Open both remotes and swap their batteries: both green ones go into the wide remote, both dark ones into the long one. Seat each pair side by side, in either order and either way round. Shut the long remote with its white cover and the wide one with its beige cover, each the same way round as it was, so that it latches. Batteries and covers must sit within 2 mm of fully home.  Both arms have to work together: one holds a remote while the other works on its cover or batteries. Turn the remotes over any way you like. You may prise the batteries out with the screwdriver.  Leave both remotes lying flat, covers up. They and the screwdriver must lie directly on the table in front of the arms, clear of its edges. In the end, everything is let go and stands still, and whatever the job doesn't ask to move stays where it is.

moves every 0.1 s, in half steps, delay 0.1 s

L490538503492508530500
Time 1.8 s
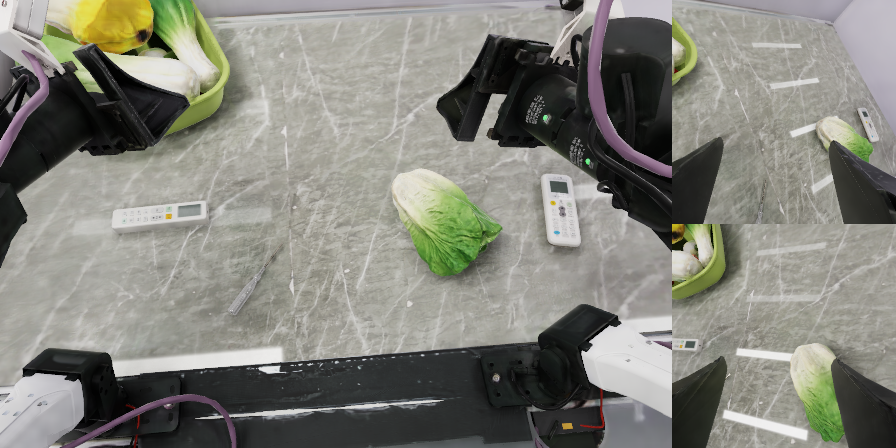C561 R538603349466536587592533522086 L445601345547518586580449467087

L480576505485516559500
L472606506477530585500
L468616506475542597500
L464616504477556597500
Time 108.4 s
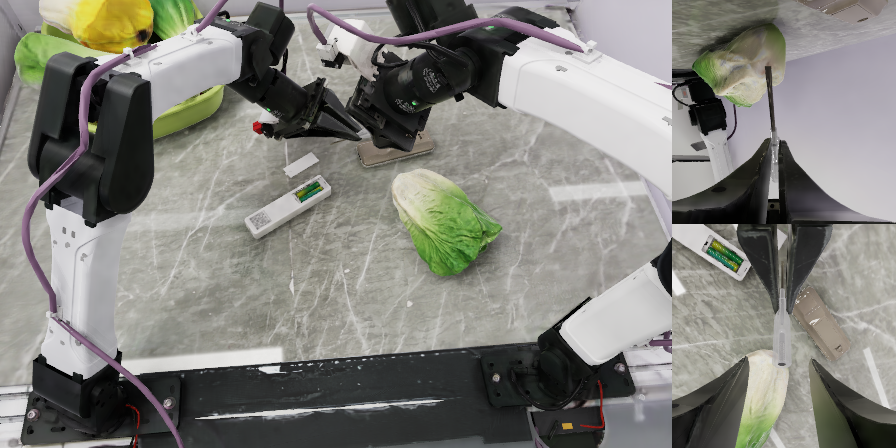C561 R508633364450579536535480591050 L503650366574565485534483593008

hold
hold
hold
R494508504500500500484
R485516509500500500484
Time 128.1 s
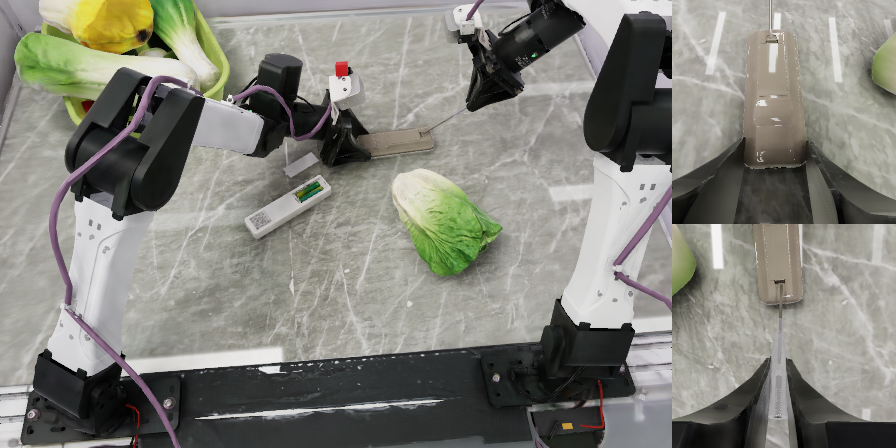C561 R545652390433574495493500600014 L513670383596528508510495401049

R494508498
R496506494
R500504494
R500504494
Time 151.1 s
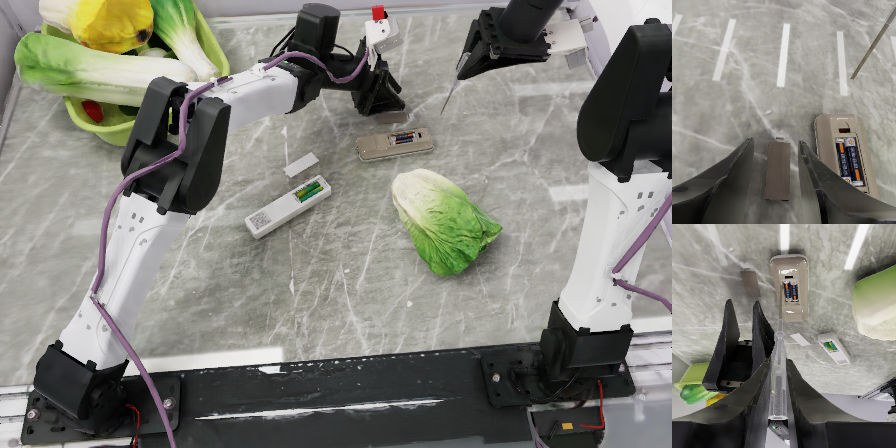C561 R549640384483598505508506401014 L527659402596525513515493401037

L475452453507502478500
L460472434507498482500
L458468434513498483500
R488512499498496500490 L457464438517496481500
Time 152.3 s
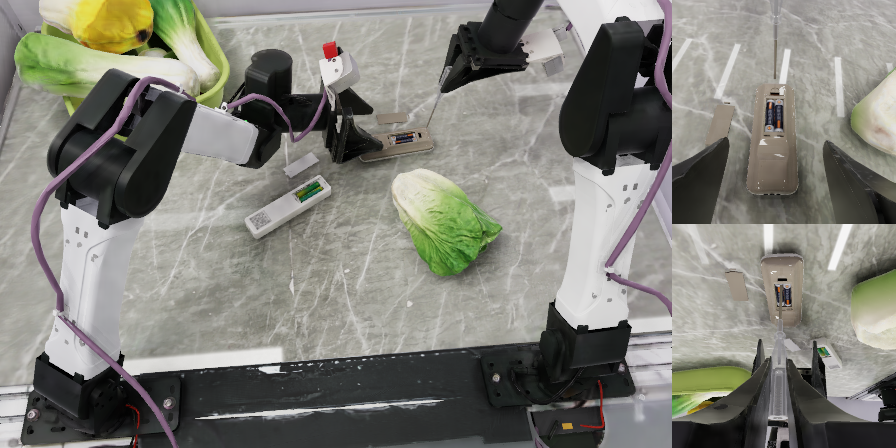C561 R544646384483599498515501401014 L514656382598513517518493402077

R494488506 L496544502501498510500
R496490506 L496546500499498512500
R496490506 L496552498497500516500
R496494502 L498550498499500516500
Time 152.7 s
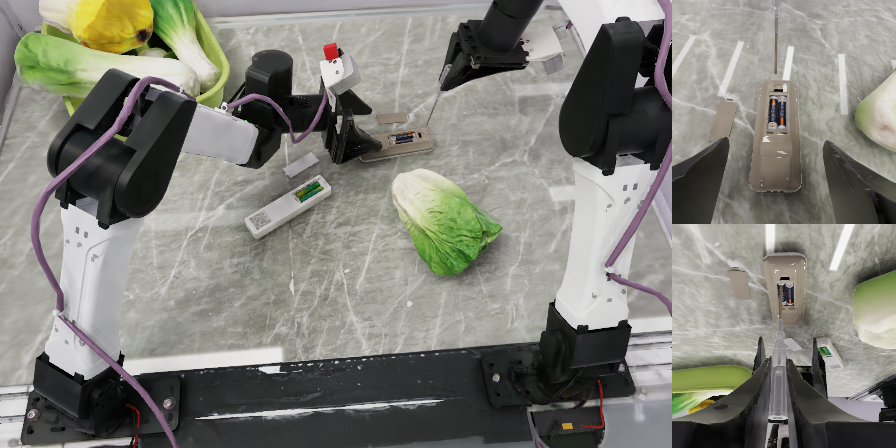C561 R544646385483599500515502401014 L514659383597516519520494402077

R496496500 L502548500499502516500
R498496500 L504536500501502512500
L506534500501502510500
L506538498501502512500
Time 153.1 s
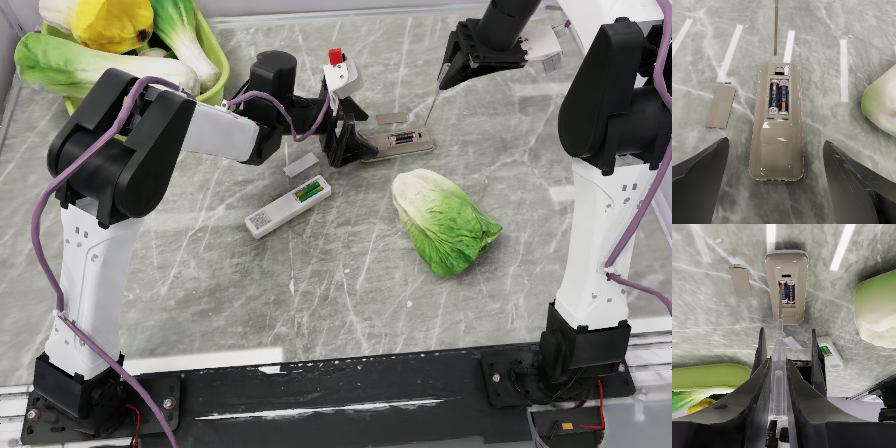C561 R544645385483599500515503401014 L513662383596522519521493402077

L508540496501502512500
L510540499501502512500
L510536497501504510500
L508532496502504506500
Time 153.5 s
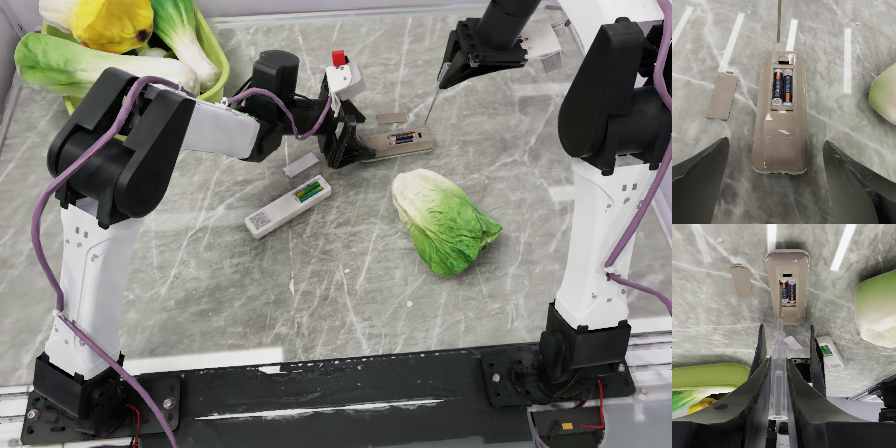C561 R544645385483598500515503401014 L512664384594527520522494403077

L510530495
L510528495
L512526495
L512526495
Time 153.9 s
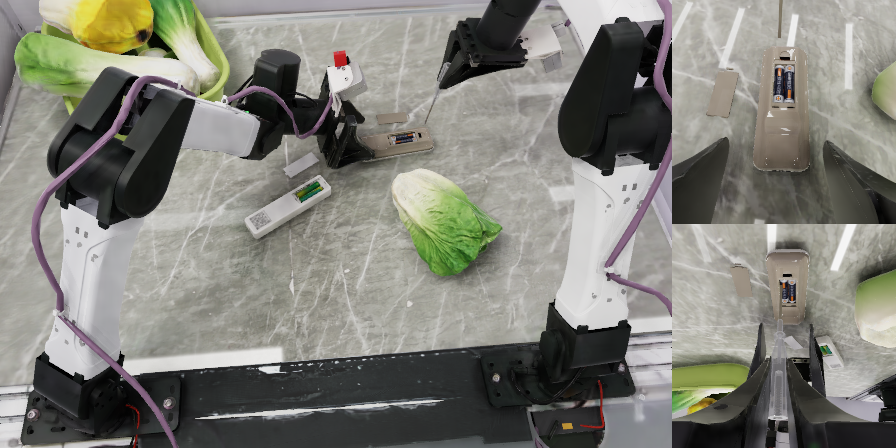C561 R544645385483598500515503401014 L512665384594528519522494403077

L510524495
L510516495
L506504498
L504492504
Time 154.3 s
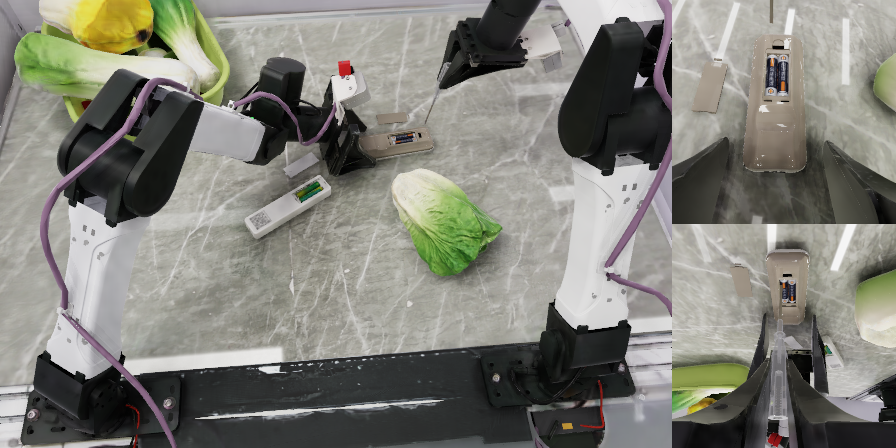C561 R544645385483598500515503401014 L513669382594530518520493402077

L502490506
L500492504
L500494502
hold
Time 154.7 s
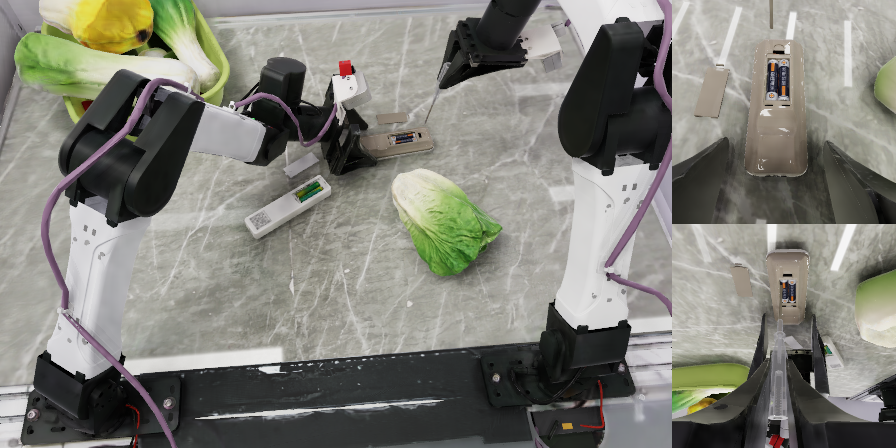C561 R544645385483598500515503401014 L514668383594529518520495402077

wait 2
R496504500498498500490 L500508500
R494508500 L504516500
R494510500 L502518500
R492518498494498498490 L502518500
R490522497494498498490 L500514498
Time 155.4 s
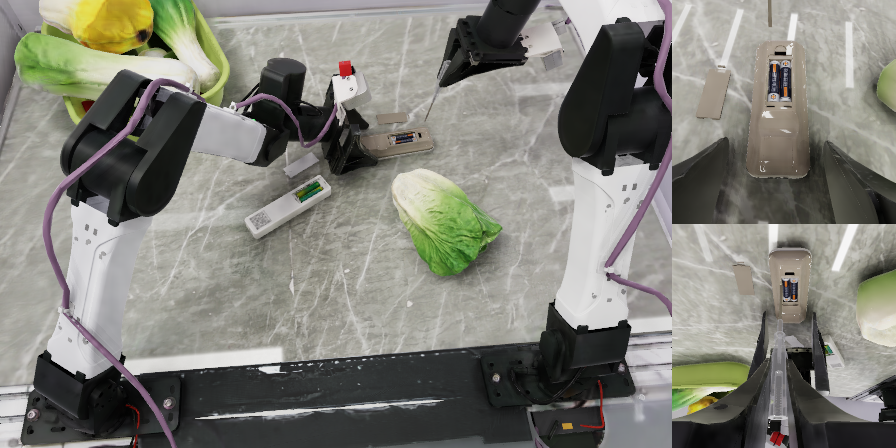C561 R544645386483598501516504401014 L514669383594528518520496402077

R488526497492496498490 L500508500
R484532497490496499490 L500506500
R484536497490496499490 L500508498
R484542497488496499490 L500508498
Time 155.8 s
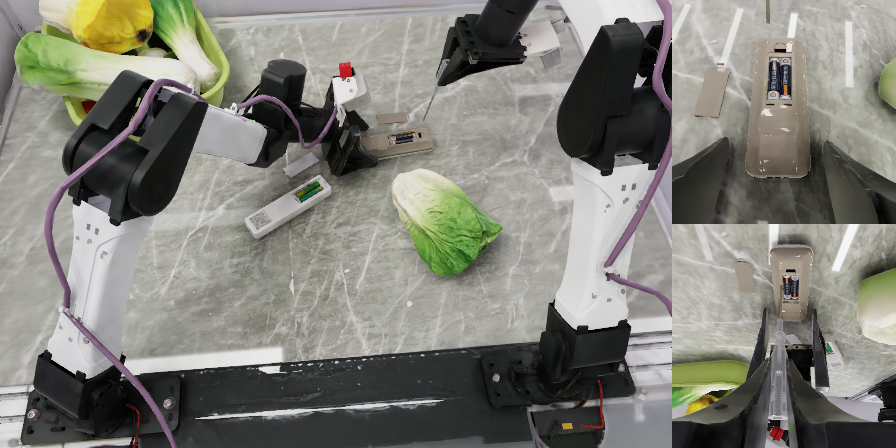C561 R543644386483598501516504401014 L514669383594528518520496402077

R486542495488496497490 L500508498498500502460
R488538495488498497490 L500506498498500502460
R490534495490498497490 L500502498498500500467
R492530498492498500490 L500502498498500500487
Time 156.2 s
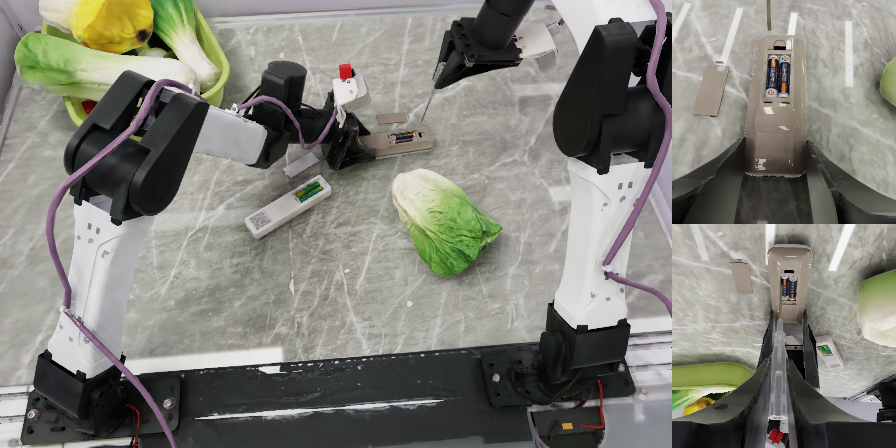C561 R542646386483598500517503402014 L514670383594528518520496402049

R494530498492498500490 L500502498498500500486
R494530498492498500490 L500502498498500500487
R494528498492498498490 L500504498
R494522498494498498490 L500506498
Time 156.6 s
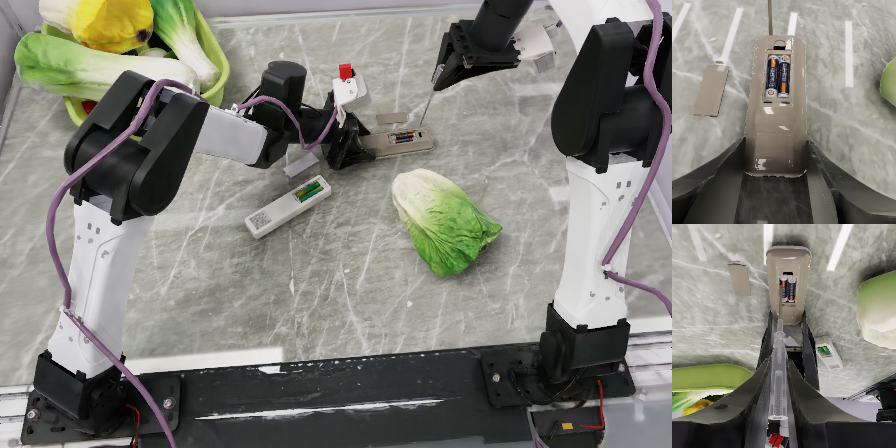C561 R542647386483599498518501402014 L514670383594528518520496402049

R496510498 L500506498
L500506500
R502496500 L500506500
R504496500 L500506498
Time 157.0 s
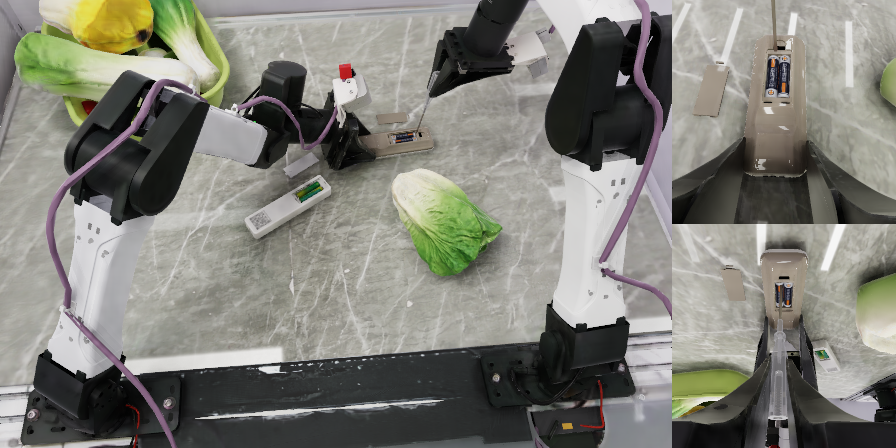C561 R541650385483599496519499402014 L514670383594528518520496402049

R502496500 L500506498
R502496500 L498506496
R504496500 L498506496
R502496500 L498506496
R502496500 L498506496
R502496500 L498506496
R502496500 L498506496
R502496500 L498506496
R502496500 L498506498
R502496500 L498506496
R502496500 L498506496
L498506496
L498506498
L498506498
L498506498
L498506498
L498506498
L498506498
L498506496
L498506498
L498504498
R504500502500502500490 L498504498
R508500504 L498504498
R506500504 L498504498
R504502504 L498504498
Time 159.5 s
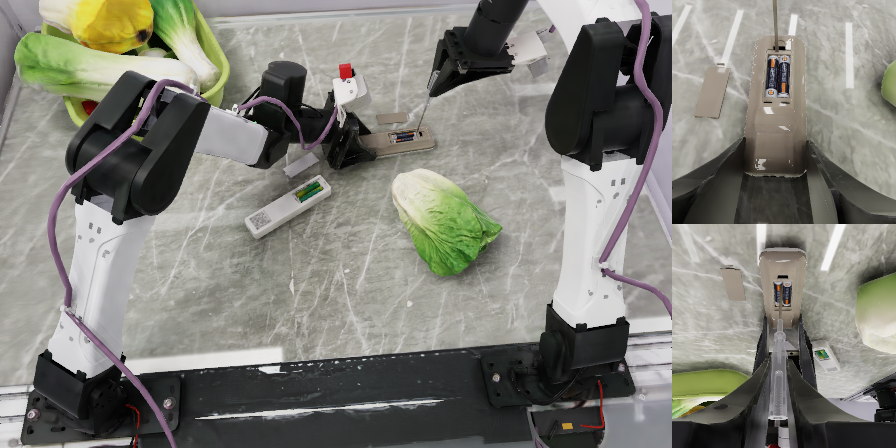C561 R541649385483599496519499402014 L514670383594528518520496402049

R504504502 L498504498
R504506500 L498504496
R504506500 L500504496
R504506500 L500504496
R504506500 L498504498
R502506500 L498504498
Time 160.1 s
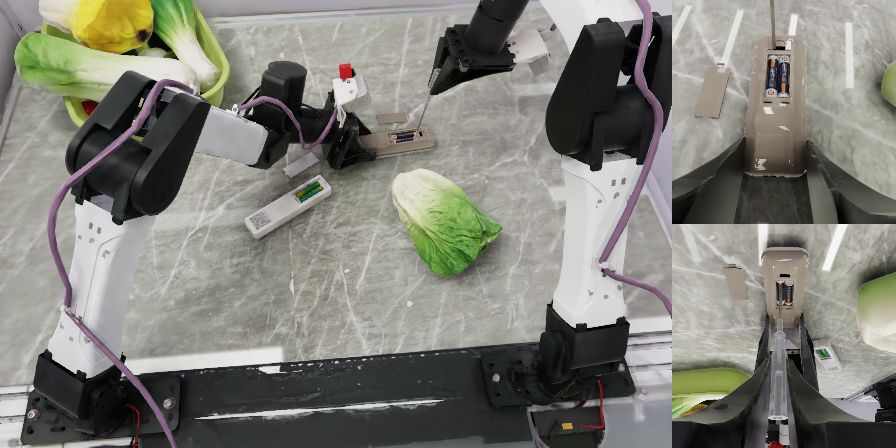C561 R541649386483599496518499402014 L514670383594528518520496402049

R500506500 L498504498
R498506500 L498504498
R498506500 L498504498
R498506500 L498504498
R498506500 L500504498
R498506500 L500504498
R498506500 L498504498
R500506500 L498504498
R500506500 L498504498
R500506500 L500504498
R500506500 L500504498
R500506500 L500504498
L498504498
L498504498
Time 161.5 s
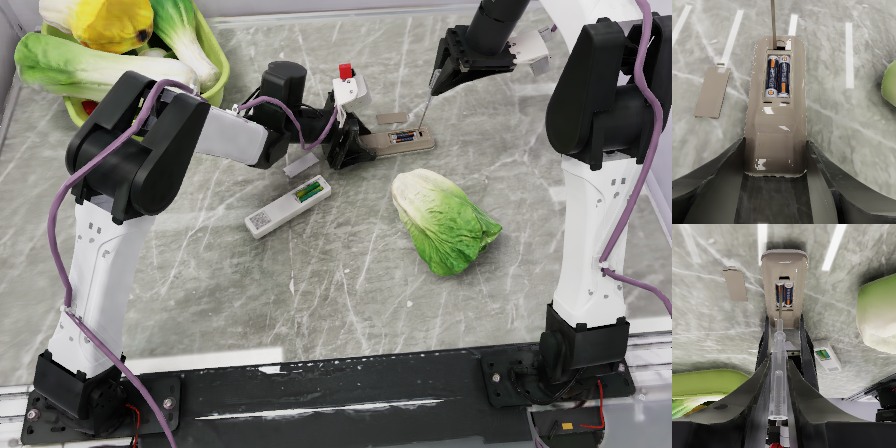C561 R541649386483599496518499402014 L514670383594528518520496402049

L498504498
L500504498
R500502500 L500504498
R500504502 L500504498
R500506502
R498508502
R500510502 L498504498
R500510502498500500490
R498510502
R496512500 L500504498
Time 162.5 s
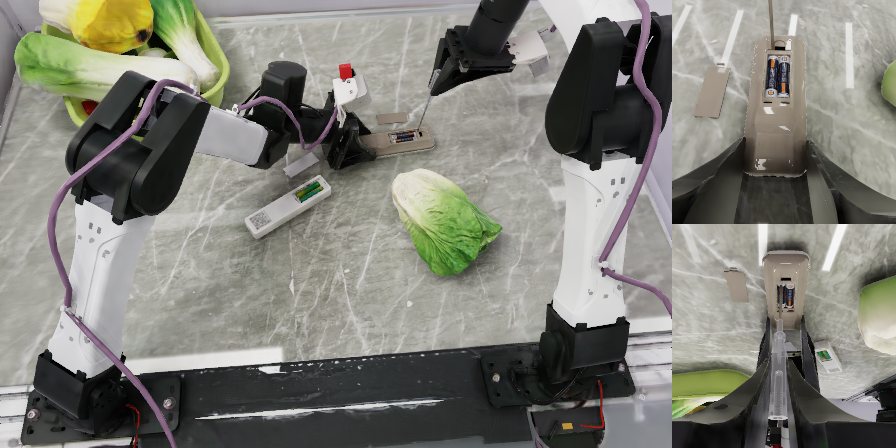C561 R541650386483599496518499402014 L514670383594528518520496402049

R494506500 L500504498
R494504500 L500504498
R496508502 L500504498
R496512502
R498516502496500500490
R498518504
R498518504
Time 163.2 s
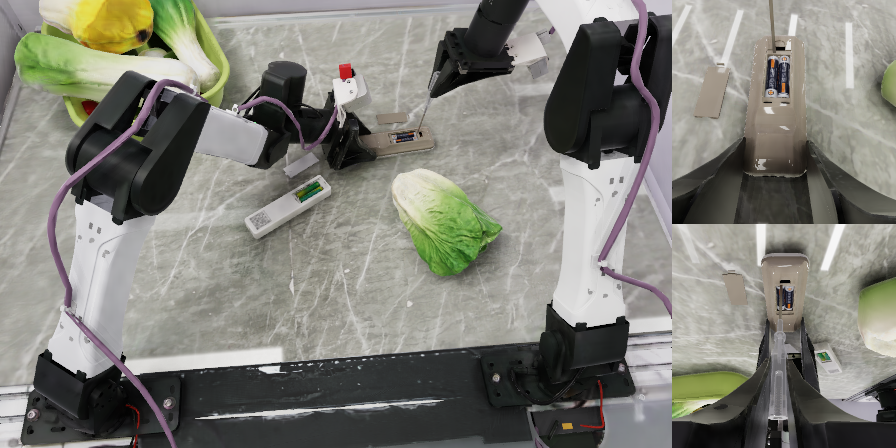C561 R541651386483598495518498402014 L514670383594528518520496402049

R498518504
R498518502
R498518502
R498518502
R498518502
R498518502
R498518502
R498516502
R496514502
R496512502
R496510502
